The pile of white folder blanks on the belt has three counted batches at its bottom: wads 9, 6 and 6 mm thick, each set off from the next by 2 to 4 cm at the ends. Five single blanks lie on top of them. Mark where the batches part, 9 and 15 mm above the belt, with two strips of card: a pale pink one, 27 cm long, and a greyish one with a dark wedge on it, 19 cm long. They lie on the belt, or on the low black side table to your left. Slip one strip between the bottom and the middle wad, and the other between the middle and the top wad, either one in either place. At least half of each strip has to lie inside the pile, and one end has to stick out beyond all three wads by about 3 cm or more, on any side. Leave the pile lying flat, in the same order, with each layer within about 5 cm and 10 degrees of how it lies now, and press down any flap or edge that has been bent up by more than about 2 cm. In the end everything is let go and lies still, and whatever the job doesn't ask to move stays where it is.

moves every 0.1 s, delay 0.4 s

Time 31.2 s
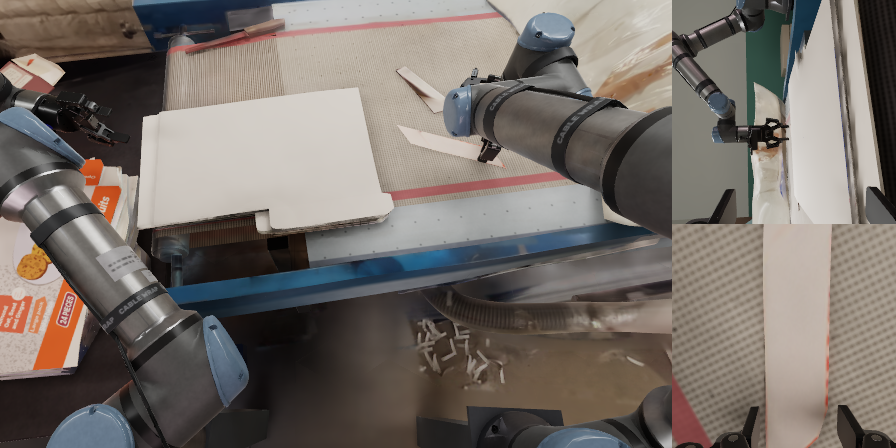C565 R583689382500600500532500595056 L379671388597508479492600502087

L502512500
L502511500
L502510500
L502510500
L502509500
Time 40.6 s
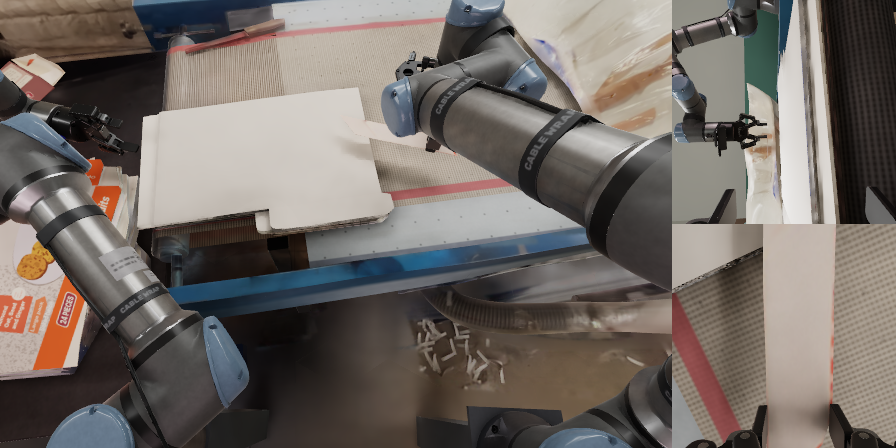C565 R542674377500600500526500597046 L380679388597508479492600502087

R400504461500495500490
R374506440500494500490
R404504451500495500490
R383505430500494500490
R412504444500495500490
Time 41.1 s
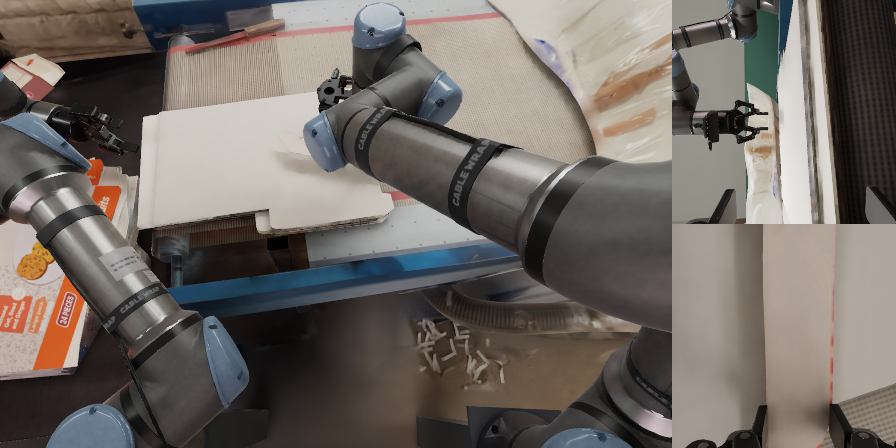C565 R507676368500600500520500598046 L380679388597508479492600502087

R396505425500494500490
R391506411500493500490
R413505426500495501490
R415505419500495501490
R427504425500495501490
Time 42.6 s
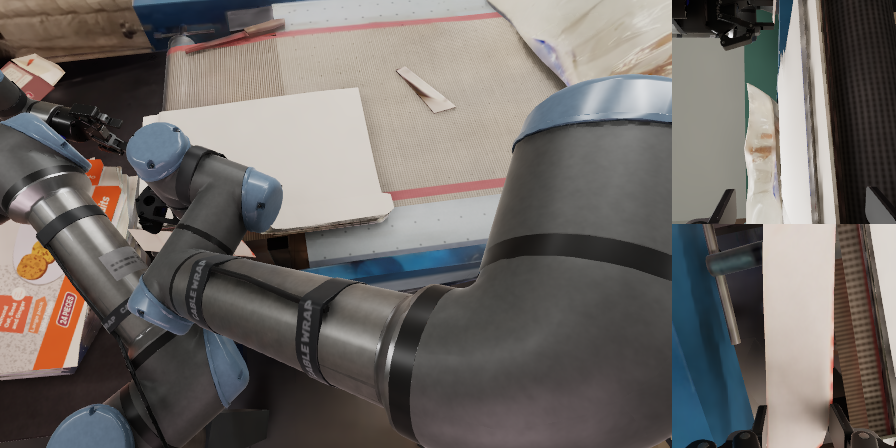C565 R443679321500600500507500600046 L380679388597508479492600502087

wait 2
L501500501
L502500501
L503500501
L504500501
L505500501
L504499501
L504498501
L504498501
L504498501
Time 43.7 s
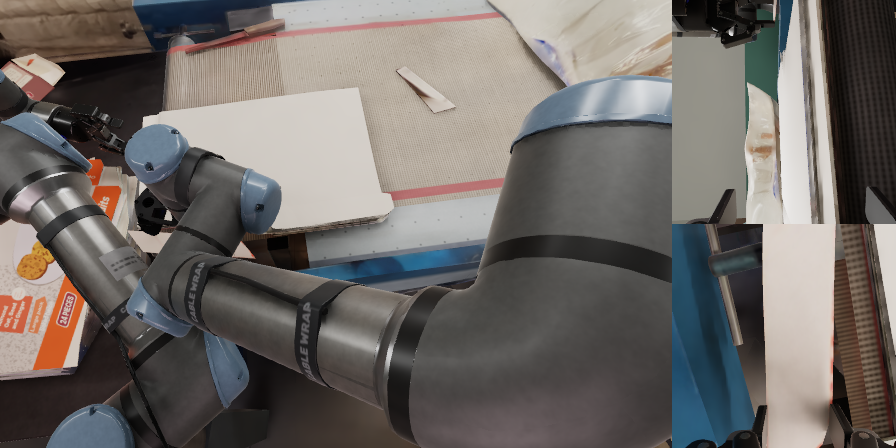C565 R443679321501600500507500600046 L381680388597508479493600502087

L504498501
L504498502
L504498502
L504498502
L504498501
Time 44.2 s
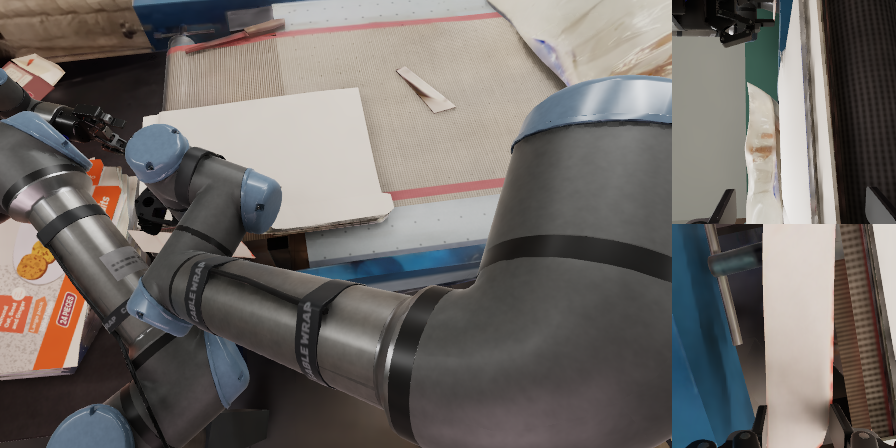C565 R443679321501600500507500600046 L382680389597508479493600502087

L505498501
L504498501
L504498501
L504498501
L504498501
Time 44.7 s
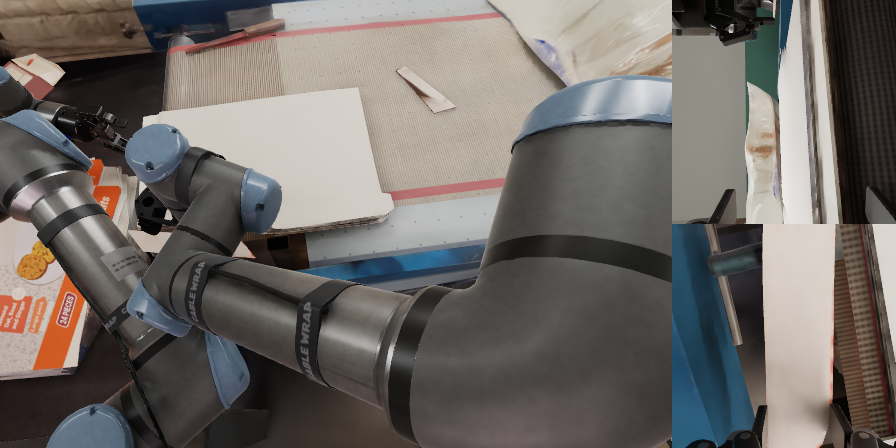C565 R443679321500600500507500600046 L383680389597508479493600502087

L505498502
L505498502
L505498502
L504498501
L504498501
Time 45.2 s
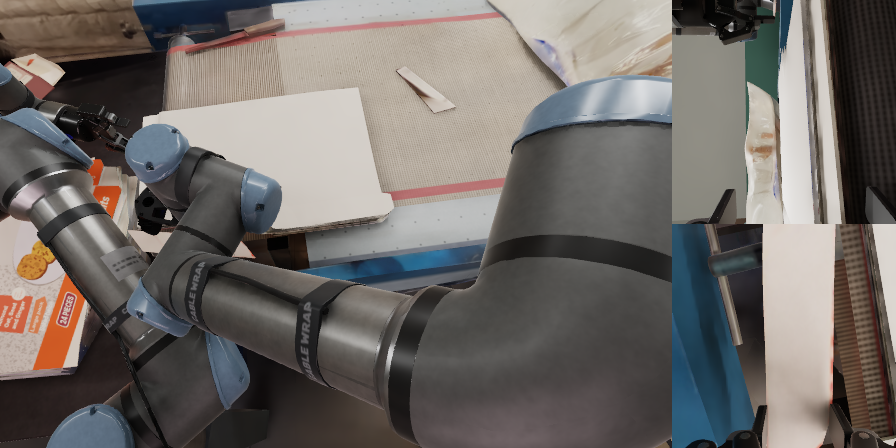C565 R443679321500600500507500600046 L384680389597508479493600502087

L504498501
L504498501
L504498501
L504498501
L504498501
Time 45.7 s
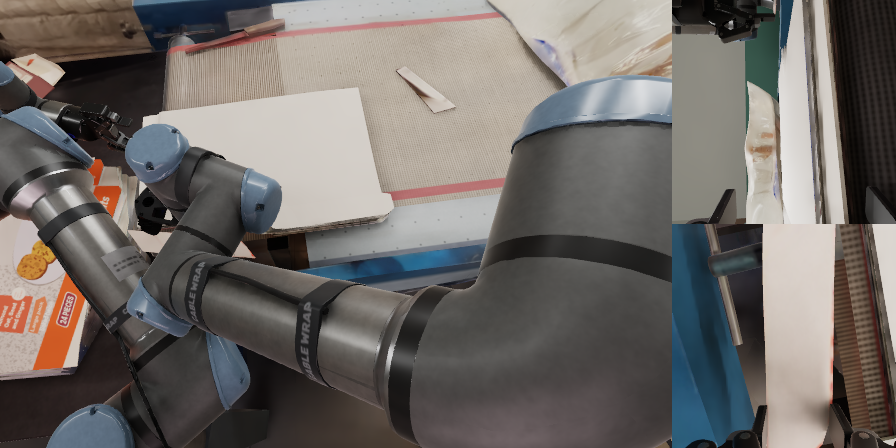C565 R443679321500600500507500600046 L386679389597508479493600502087

L504498502
L504498502
L504498502
L504498501
L504498501
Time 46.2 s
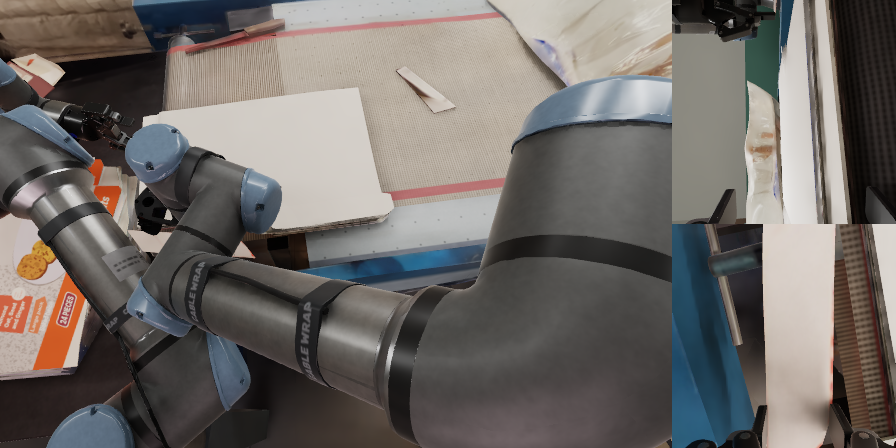C565 R443679321500600500507500600046 L387679389597508479493600502087

L505498501
L505498501
L505498501
L504498501
L504498502
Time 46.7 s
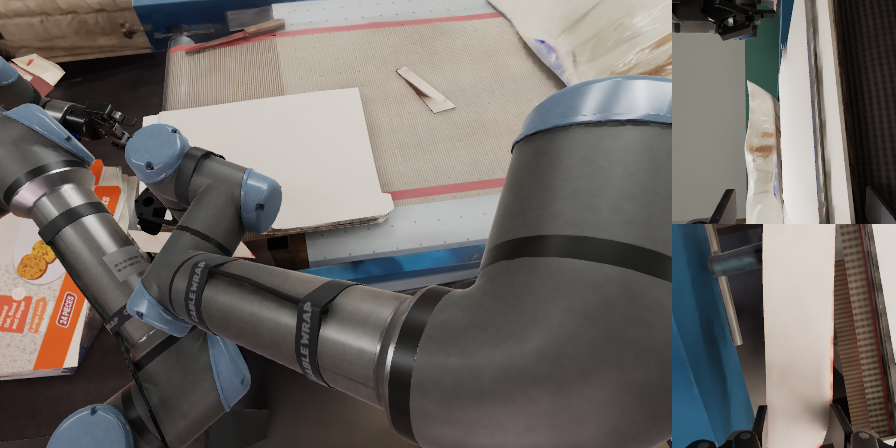C565 R443679321500600500507500600046 L388679390597508479493600502087

L504499502
L504499502
L504499501
L504498501
L504498501
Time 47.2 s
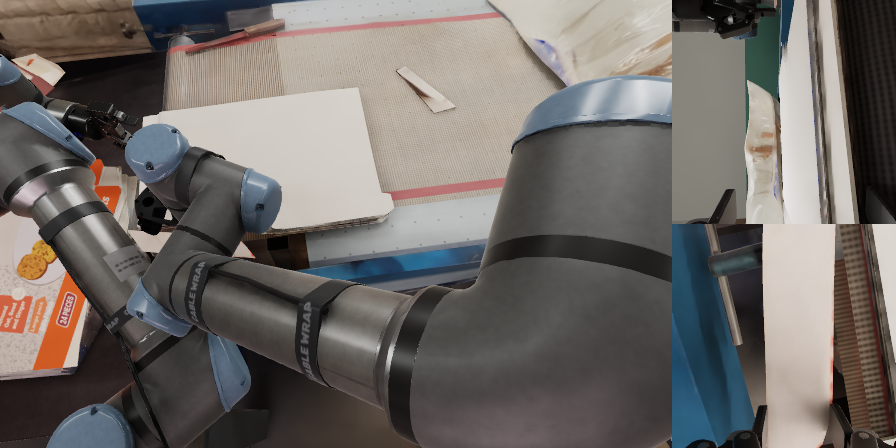C565 R443679321500600500507500600046 L389679390597508479493600502087

L504498501
L504498501
L504498501
L504498501
L504498501
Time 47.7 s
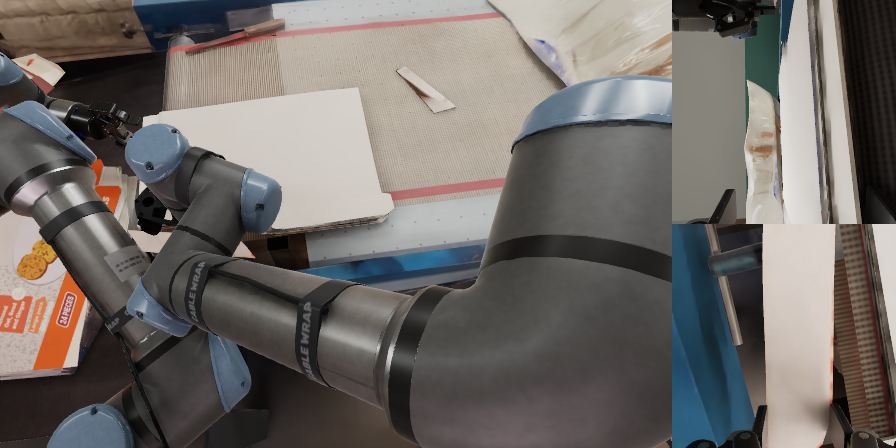C565 R443679321500600500507500600046 L390679390597508479493600502087

L504498501
L504499501
L504499501
L503499501
L504498501
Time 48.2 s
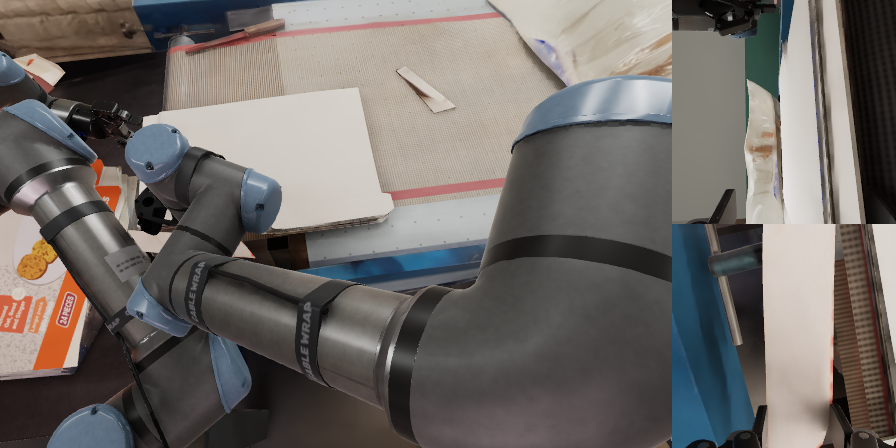C565 R443679321500600500507500600046 L392679390597508479493600502087

L504498501
L504498501
L504498501
L504498501
L500500500
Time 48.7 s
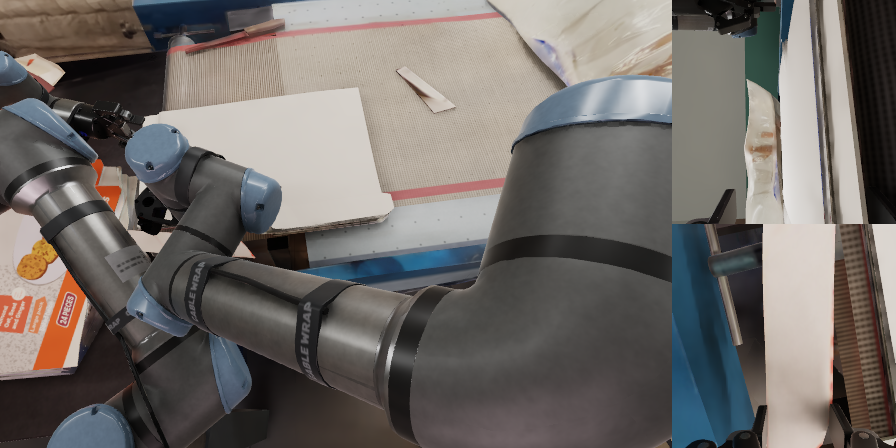C565 R443679321500600500507500600046 L393679390597508479493600502087

hold
L499500500
L498500500
L497500500
L497500500
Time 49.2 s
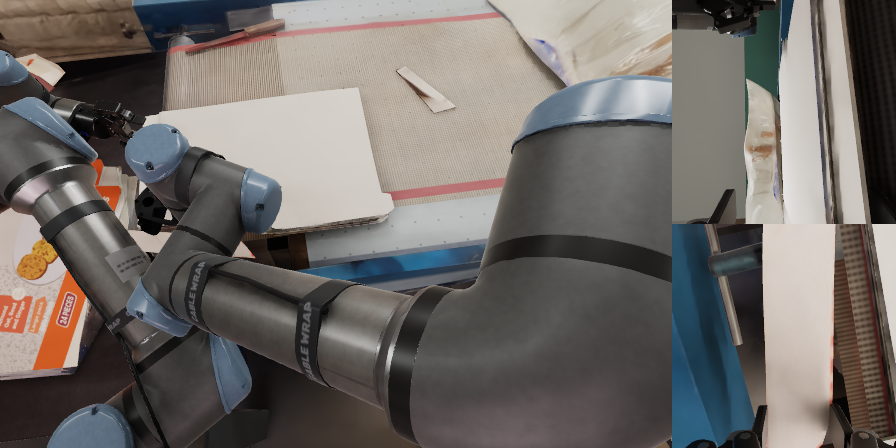C565 R443679321500600500507500600046 L393679390597508479492600502087

L496499499
L495498499
L496492499500500499500
L497487500499500498500
L499482500499500497500
L500478500499500496500
L501476501499500495500
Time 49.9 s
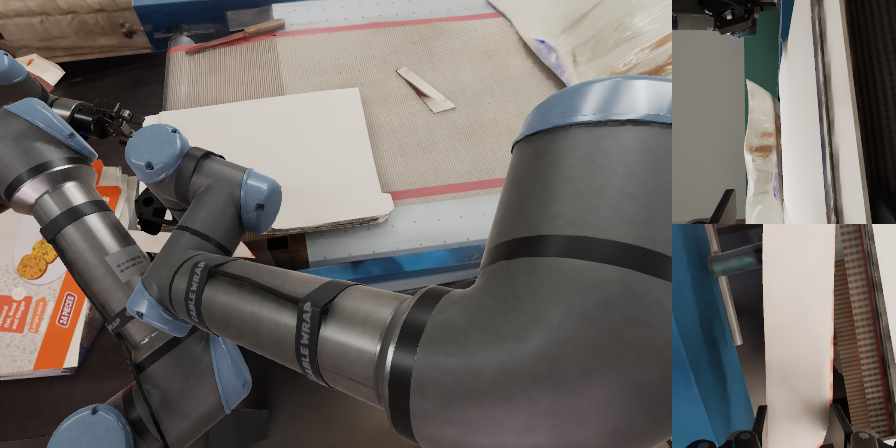C565 R443679321500600500507500600046 L392679390597508479492600502087

L502475501499500495500
L503475501499500494500
L504475502499500494500
L503481501499500496500
L503487501
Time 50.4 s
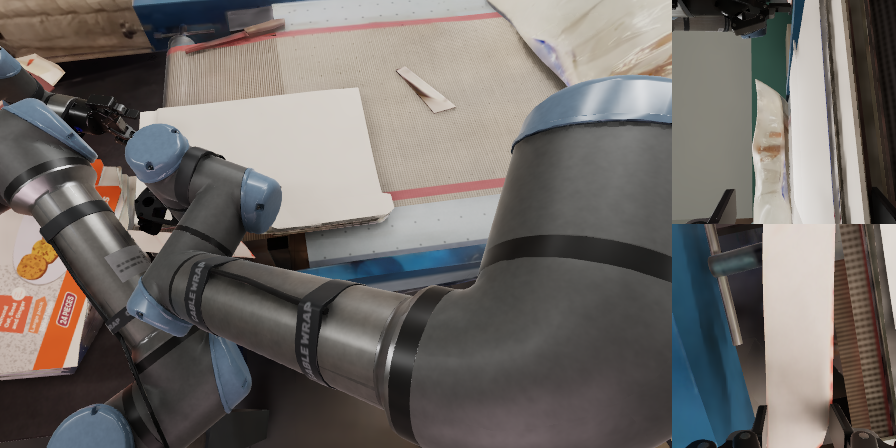C565 R443679321500600500507500600046 L392673390598504479496600501088

L502492501
L502496501
L501497501
L501498500
hold
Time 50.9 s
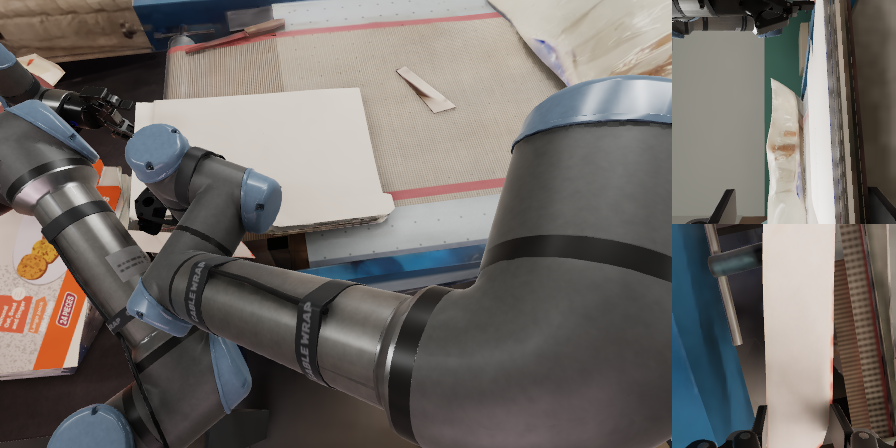C565 R443679321500600500507500600046 L393667391598500479500600500088

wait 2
R496505500500501500490
R493509500500503500490
R490514500500504500490
R488516500500505500490
R486517500500509500490
R485516500500512500490
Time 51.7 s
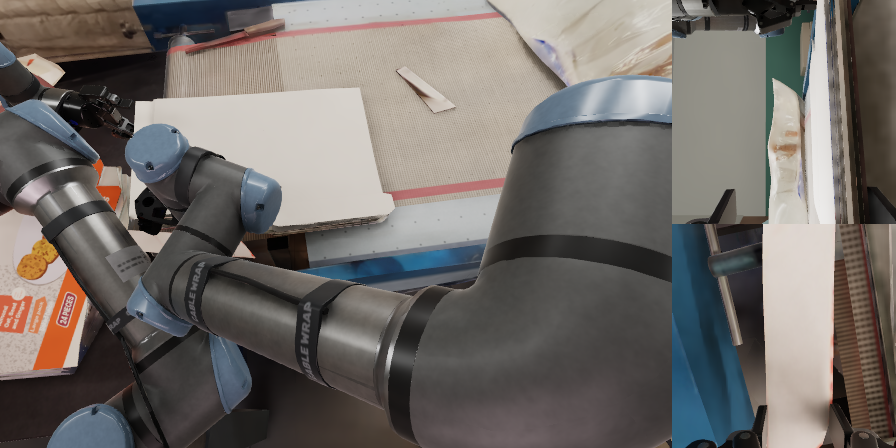C565 R443679321501600500507500600046 L393667391598499479501600500088

R487513500500511500490
R487511500500513500490
R487510500500515501490
R488508500500515501490
R489507500500520501490
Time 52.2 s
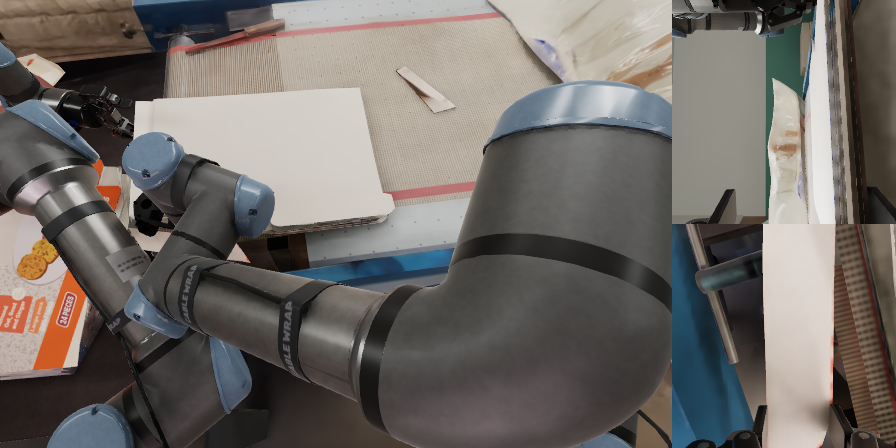C565 R439684321501600500516500599046 L393667391598499479501600500088

R489506501500524500490
R490505501500527500490
R490504502500530500490
R491503503500531500490
R492503504500531500490
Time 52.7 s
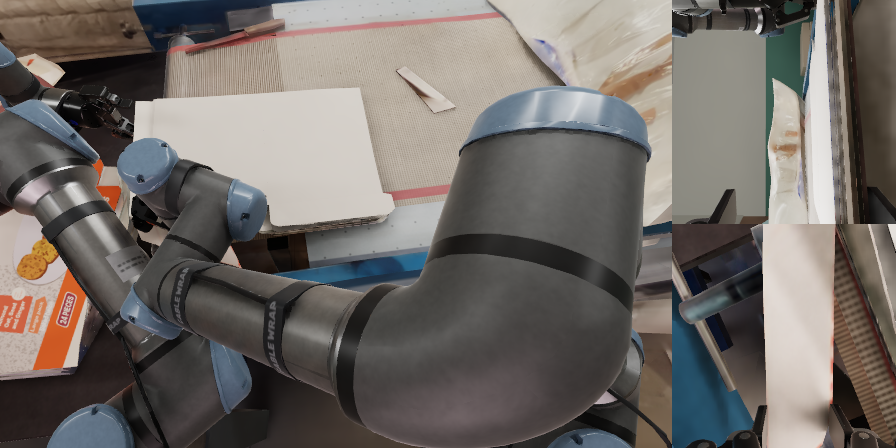C565 R436686321500600500532500595046 L393667391598499479501600500088

R493503504500532500490
R494503505500532500490
R495502505500531500490
R496502506500530500490
R497502505500524500490
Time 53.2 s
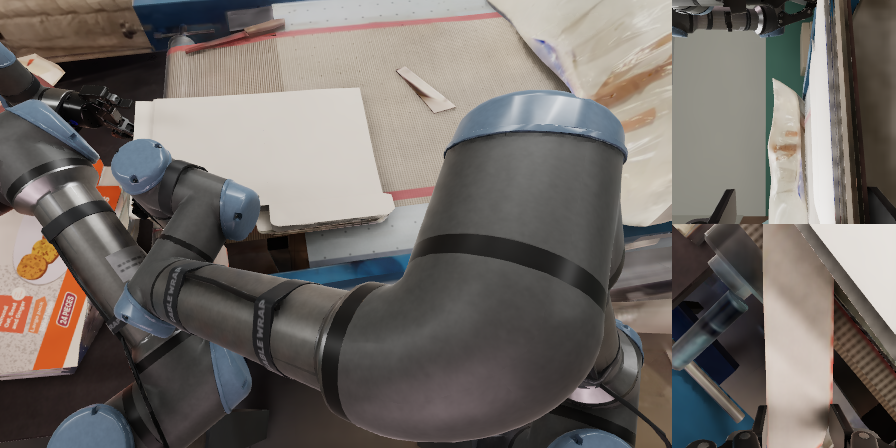C565 R433687322500600500560500580046 L393667391598499479501600500088

R497502505500522500490
R498502505500521500490
R498501505500520500490
R499501504500516500490
R499501504500514500490
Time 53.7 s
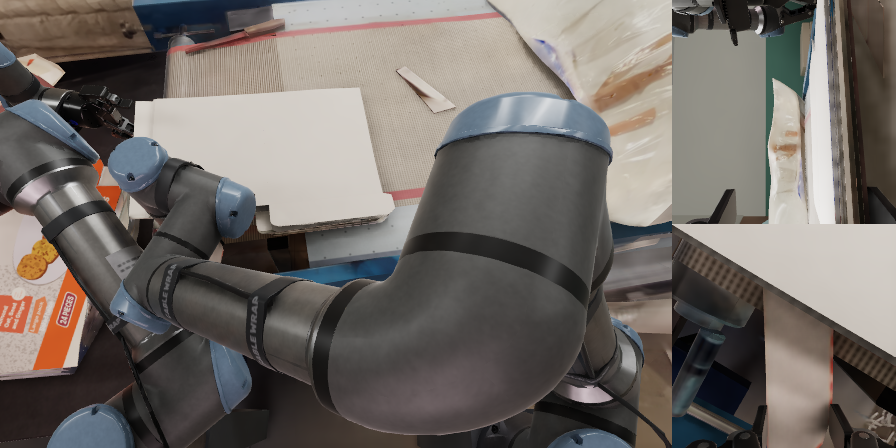C565 R431688323500600500581500558046 L393667391598499479501600500088

R499501504500513500490
R499501504499512500490
R500502504499513500490
R500502504499513500490
R500502504500513500490
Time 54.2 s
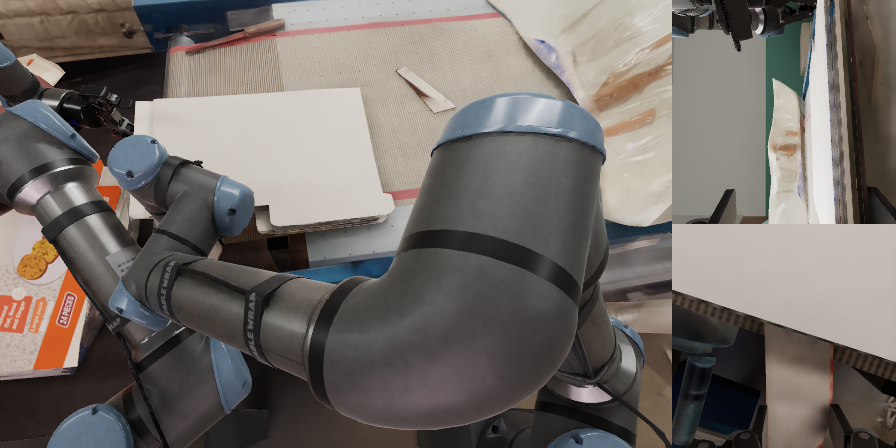C565 R431688324500600500590500543046 L393667391598499479501600500088

R499501504500513500490
R499501504500513500490
R499501505500513500490
R500501505500513499490
R500501504500509499490
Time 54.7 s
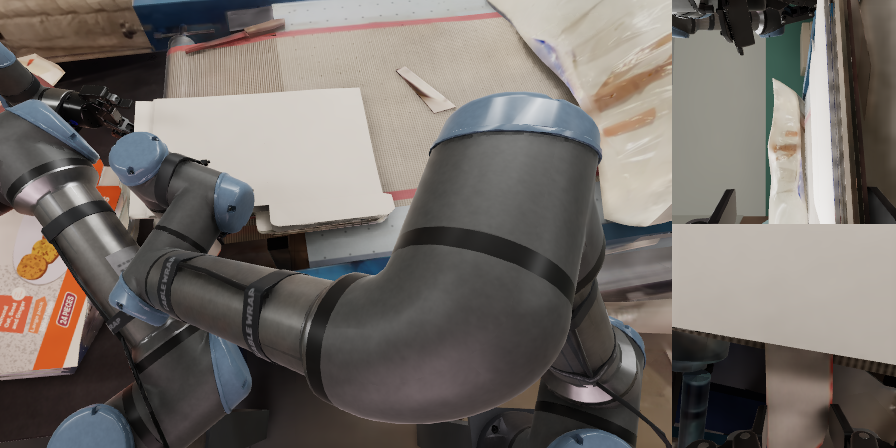C565 R431688325500600500595500531046 L393667391598499479501600500088

R500501503500506499490
R500501502500503500490
hold
hold
hold
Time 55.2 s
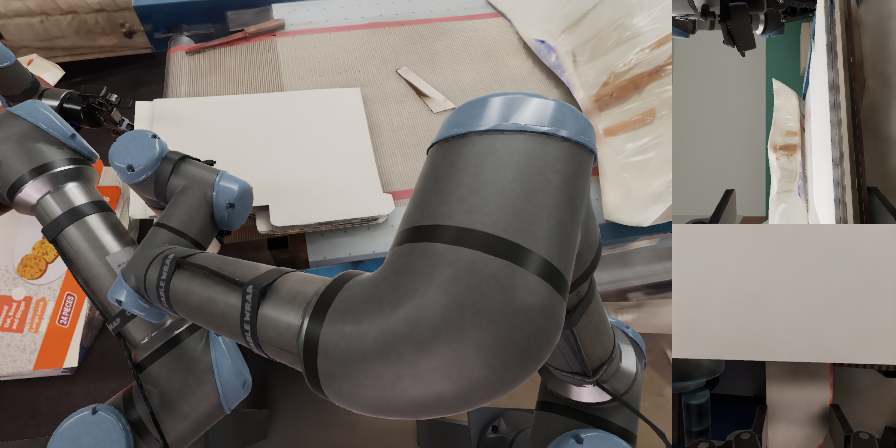C565 R430688327500600500598500519046 L393667391598499479501600500088

hold
hold
hold
R501500499500500500518 L500506500501500501500
R500499499500500500518 L499512500501501503500
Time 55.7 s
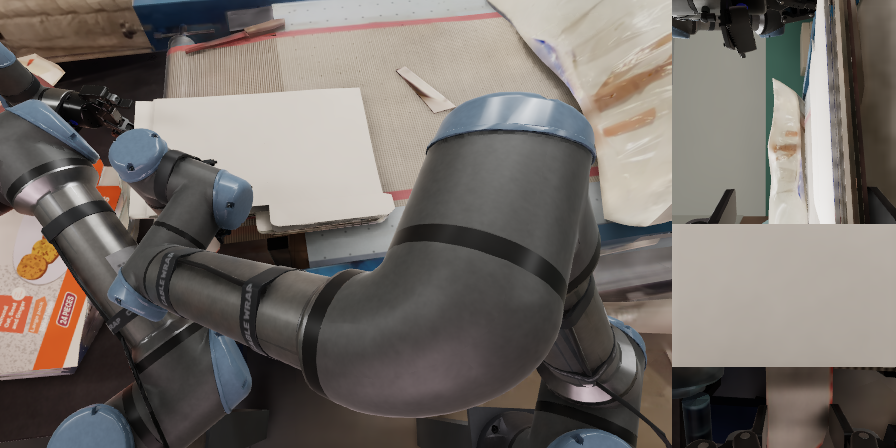C565 R430689327500600500598500517045 L393667391598499479501600500088

R500499499500500500518 L499512500
R500498500500500500518 L498516500501501504500
R500496500500500500518 L497518500501501504500
R500496500500500500505 L497516500501500504500
R499490500 L497517500501500504500
R499485500 L497517500501500504500
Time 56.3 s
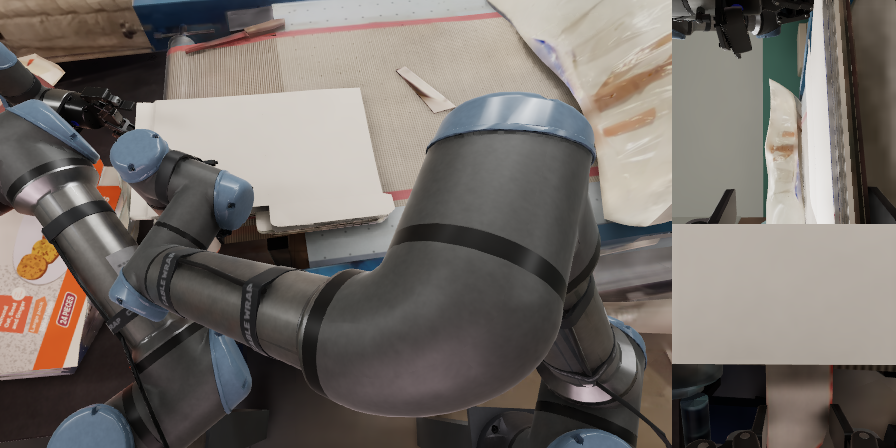C565 R431689327500600500598500517059 L393669391598501478499600501088

R499482500 L497516500500500504500
R499479500 L497516500501500503500
R498477500 L497516500501500503500
R498477500 L497515499
R498476500500500500486 L493512498
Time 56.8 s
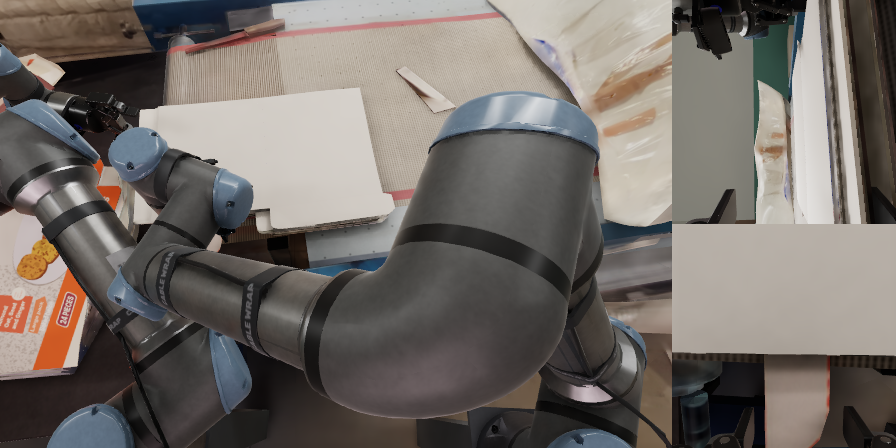C565 R431687327500600500598500517064 L392674391597505478495600501087

R498475501500500500486 L488509497
R499477501500500500486 L486506497
R501477502 L487503498
R504477503500500501494 L489501498
R505477504 L492501498
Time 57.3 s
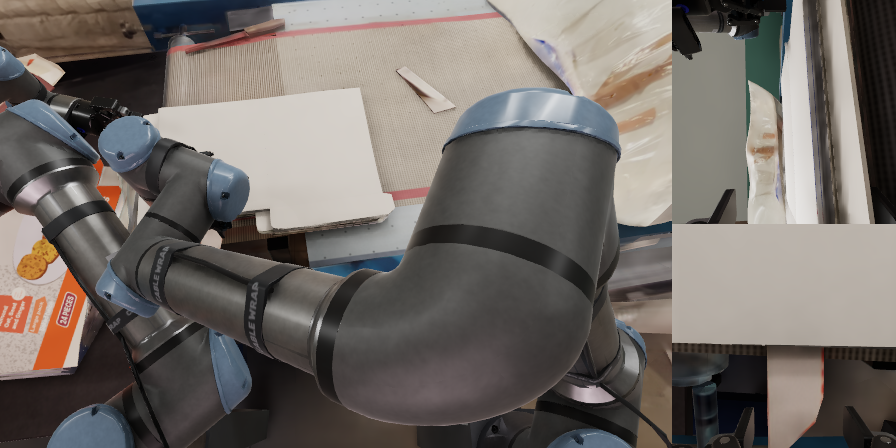C565 R431681327501600500598500518064 L391678391597508478493600502087

R508474505 L494496499
R510472506 L495491499499500499500
R512469507 L496485499
R513467508 L497481500499500497500
R513466508 L498476500499500496500
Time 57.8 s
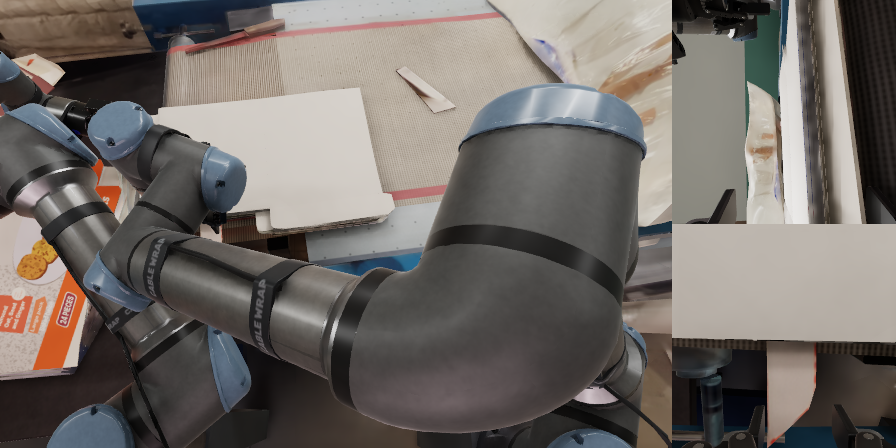C565 R432674327500600499598500518050 L389678391597508478492600502087

R513466508 L499473500499500495500
R513466508 L500471500499500494500
R514466508 L501469501499500494500
R510473506 L501476501499500495500
R507481505 L501484501499500497500
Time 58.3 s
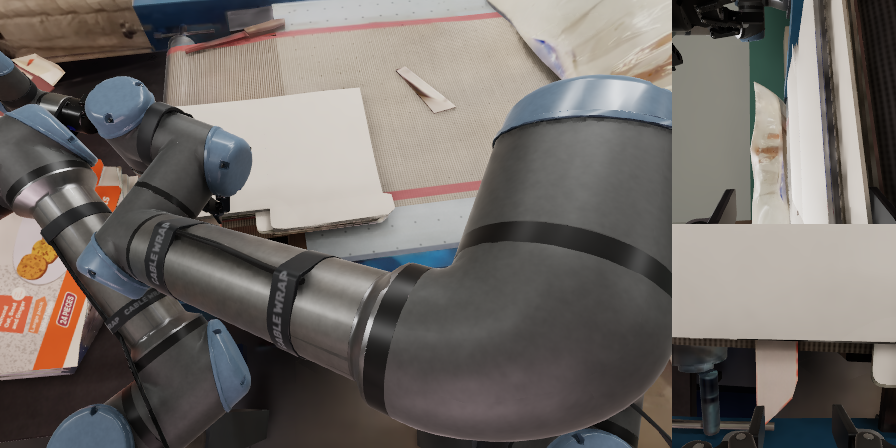C565 R436666329500600499598500518050 L388673391597505478495600501087

R504488503 L500491500
R501493502 L500496500
R500496501
R500497501
hold
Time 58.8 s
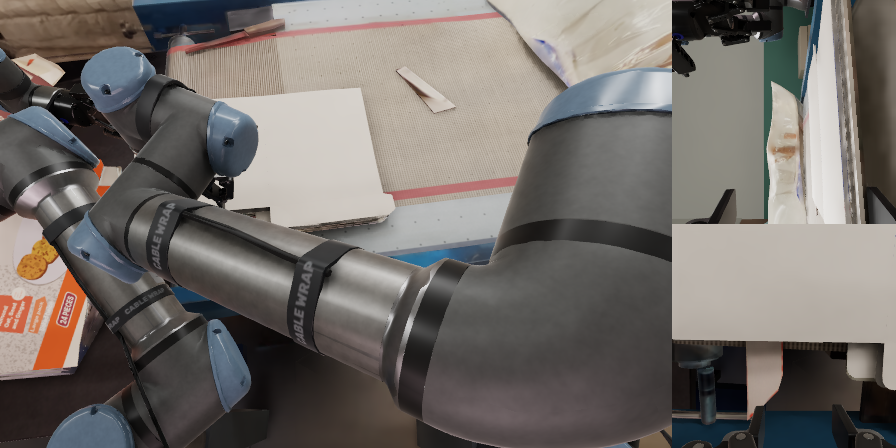C565 R439658331500600499598500518050 L388665391597500478500600500087

hold
hold
hold
hold
R500501504
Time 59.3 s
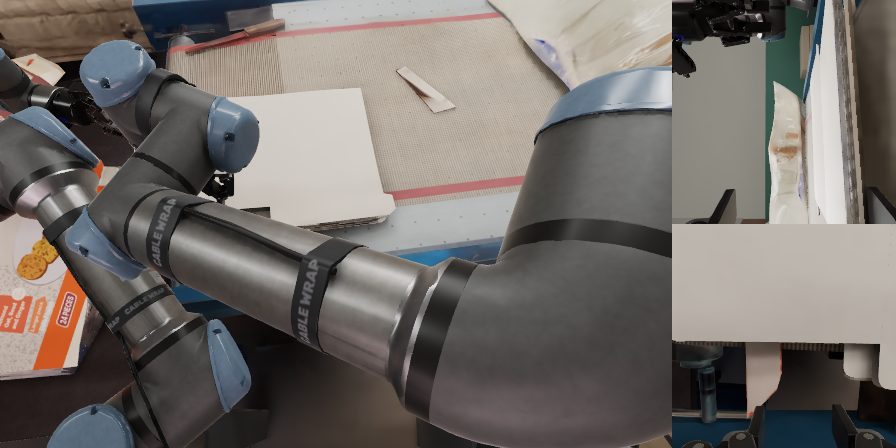C565 R439657331500600500598500518050 L388665391597500478500600500087

R504503517500499499500
R509505537500497499500
R518509561500495499500
R529512587500492499500
R542515610500490500500
R558519629500488500500
R549517604500491500500
R564520613500490500500
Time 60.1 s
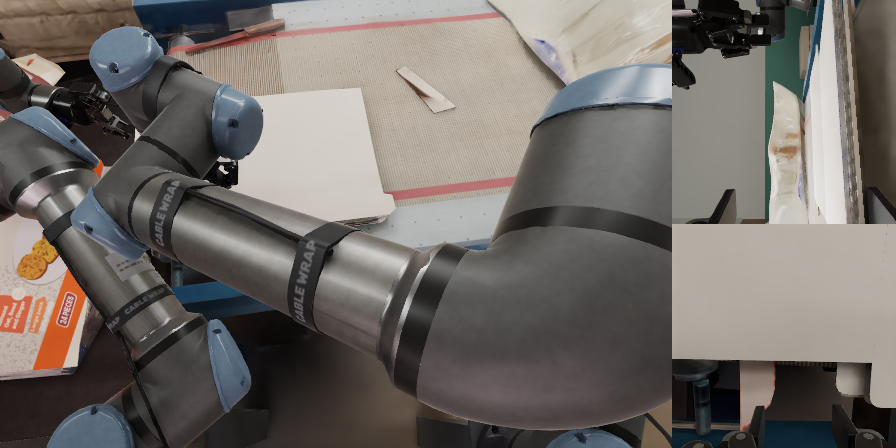C565 R442657341500600500598500520050 L388665391597500478500600500087

R580524622500489499500
R567520597500491499500
R586524608500489499500
R567519579500492499500
R588524591500490500500
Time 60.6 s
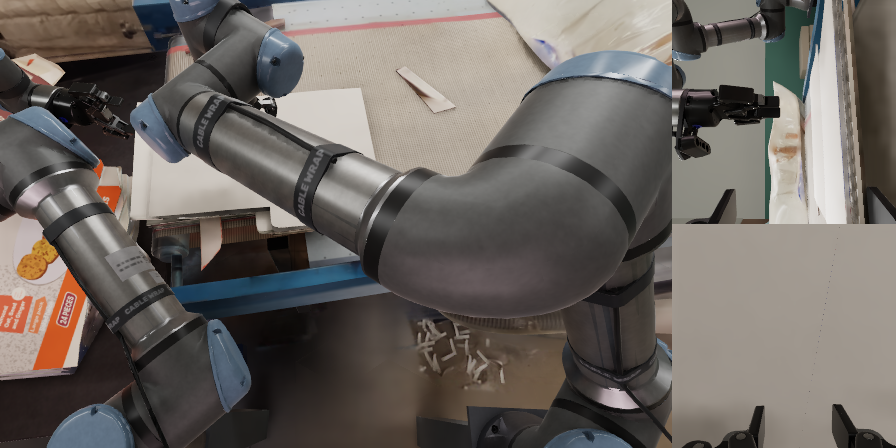C565 R458662376499600500595500531050 L388665391597500478500600500087

R609529599500489500500
R592525580500491500500
R609528585499490500500
R582522559499493499500
R598525563499491499500
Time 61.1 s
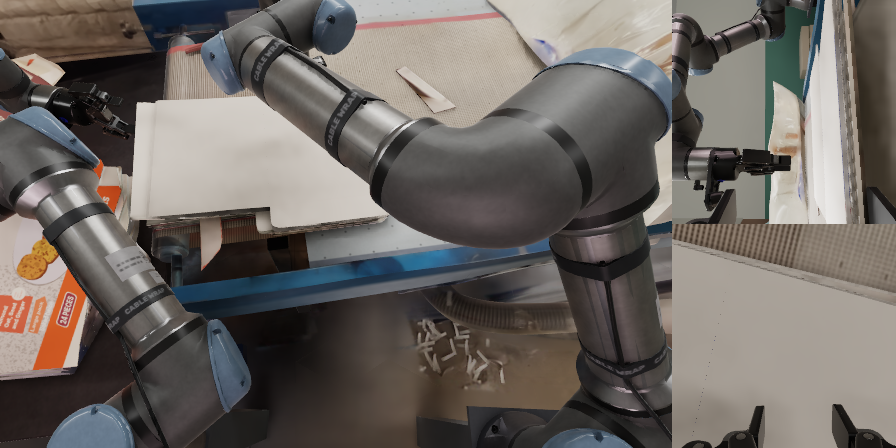C565 R482668405500600500591500541050 L388665391597500478500600500087

R610528563499491499500
R591523550500492500500
R598525548500492500500
R594524541500493500500
R588523535500493500500
